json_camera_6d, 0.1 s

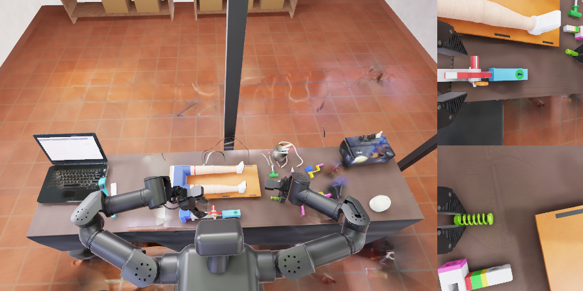R 359 308 1369, 0 53 85, 16 -83 53, 16. L -72 324 1216, 51 44 74, 5 84 -54, 55. Camera 1339, 0 -54 -84
{"right": {"position": [0.359, 0.308, 1.369], "rotation": [-0.987, -0.134, 0.084, 0.159, -0.835, 0.527], "gripper": 0.016}, "left": {"position": [-0.072, 0.324, 1.216], "rotation": [0.859, -0.315, -0.405, 0.055, 0.841, -0.538], "gripper": 0.055}}

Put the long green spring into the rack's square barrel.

{"right": {"position": [0.359, 0.308, 1.367], "rotation": [-0.987, -0.134, 0.085, 0.159, -0.832, 0.531], "gripper": 0.005}, "left": {"position": [-0.071, 0.324, 1.216], "rotation": [0.859, -0.315, -0.404, 0.056, 0.842, -0.537], "gripper": 0.055}}
